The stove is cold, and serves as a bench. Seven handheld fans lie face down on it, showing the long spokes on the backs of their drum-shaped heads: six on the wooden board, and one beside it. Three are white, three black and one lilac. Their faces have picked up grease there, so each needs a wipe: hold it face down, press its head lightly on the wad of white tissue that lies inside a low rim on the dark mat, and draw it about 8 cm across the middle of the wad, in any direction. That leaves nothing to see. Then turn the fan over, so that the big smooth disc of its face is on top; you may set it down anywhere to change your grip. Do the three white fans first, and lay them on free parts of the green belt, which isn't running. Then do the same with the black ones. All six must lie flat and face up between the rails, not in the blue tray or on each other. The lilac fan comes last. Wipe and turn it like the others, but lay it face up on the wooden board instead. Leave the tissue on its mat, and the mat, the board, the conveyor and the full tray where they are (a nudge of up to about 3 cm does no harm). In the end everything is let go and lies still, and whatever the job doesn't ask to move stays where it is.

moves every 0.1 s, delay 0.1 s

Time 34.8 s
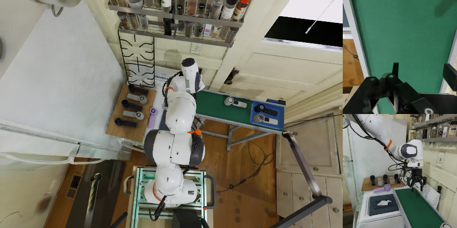C572 R541746362524597494527499596066e499635258

R444495491501502511500
R443495492502502512500
R443495492502501512500
R445495492502501511500
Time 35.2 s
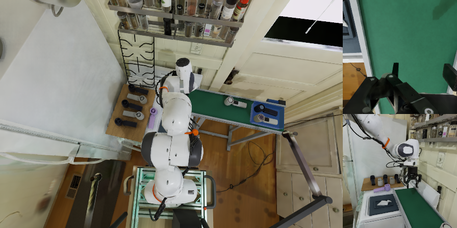C572 R526746363516599496528499596066e498634256

R445495493502501511494
R444496494503501511494
R445496495503501511500
R445496496503502511500
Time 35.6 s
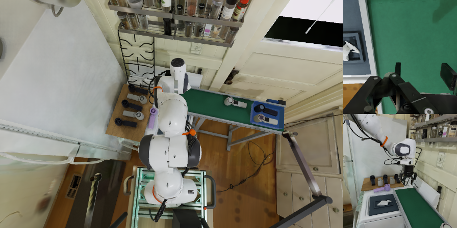C572 R511746363507600498529500596060e496633254

R445496496503502511500
R447495496503502511500
R446495495503501511500
R445495495503501511500
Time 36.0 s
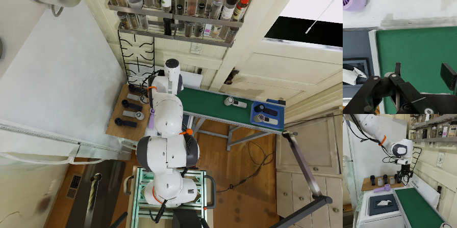C572 R497747364498600500530500595060e494633254

R447495495503501510500
R446495495503502510500
R446495496503502510500
R448495495503502510500
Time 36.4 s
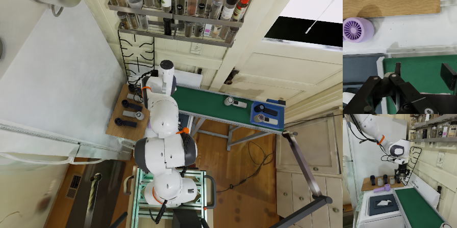C572 R482747365489599503530500595060e492633254

R448495496503501510500
R447496496503501511500
R448496496503502511500
R448499497503502511495
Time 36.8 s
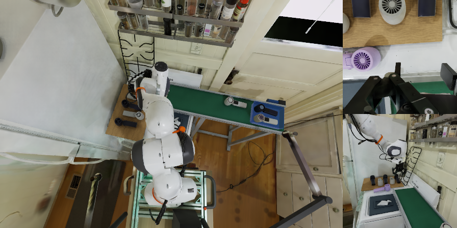C572 R468747366481598506531500595060e490633254

R448501498503501510495
R450503498503501510500
R449508499503501510500
R450512500503501510500
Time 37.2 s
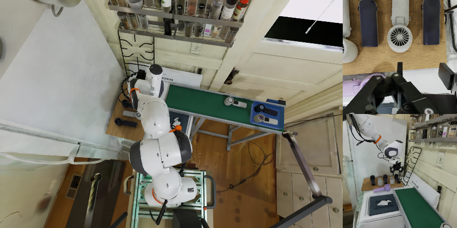C572 R453747366472596510533500595055e488633254

R454515500503500510500
R466512500502500508500
R472512500502499507500
R476510500502499506500
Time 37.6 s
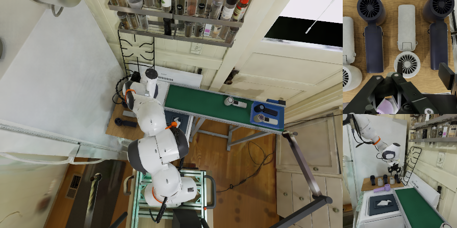C572 R442751367465593512534500594055e486635256

R477509500502499506500
R478508500502499505500
R481506500502499505500
R483505500501499505500
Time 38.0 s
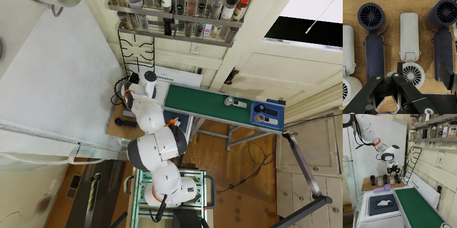C572 R437755367462592514534500594055e485637258

R484504500501499505500
R485503500501499504500
R485503501502499504500
R485502501501499504500
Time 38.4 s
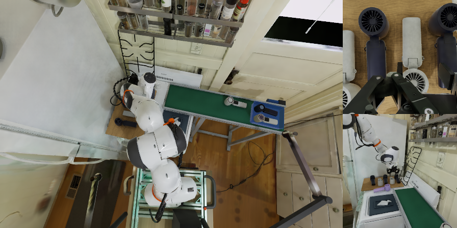C572 R434757367460591514534500594055e485638260

R488501501501499504500
R490500501501499503500
R492498502501499503500
R492497501501499503500
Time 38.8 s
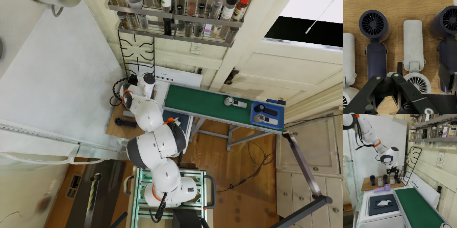C572 R432758367459590515534500594055e484638260

R492497501501499503500
R492497501
R494498501
R497499501
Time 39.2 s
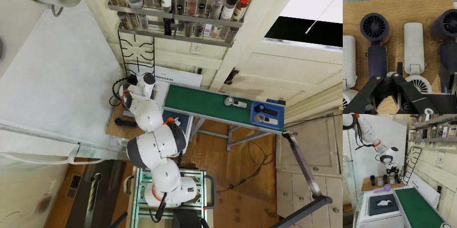C572 R431757367458589515534500594055e484638260

hold
hold
hold
hold
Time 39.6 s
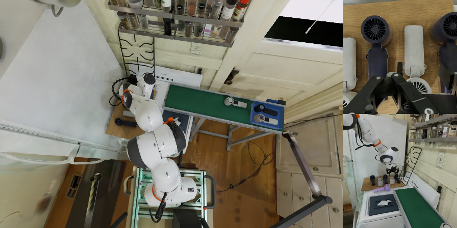C572 R431757367457589515534500594055e484638261

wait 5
R495511501
R491522503
R487532505
R485539507
